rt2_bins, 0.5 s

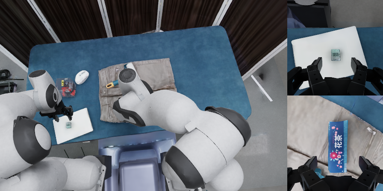R 358 -4 116, 1 -1 -100, -48 88 -1, 85. L 271 381 88, -42 -2 -91, -7 100 0, 60. Camera 39 -47 1116, 32 -2 -95, -5 -100 1

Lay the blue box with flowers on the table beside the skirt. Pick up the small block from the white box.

0 127 127 79 128 128 128 0 128 128 93 128 128 132 75
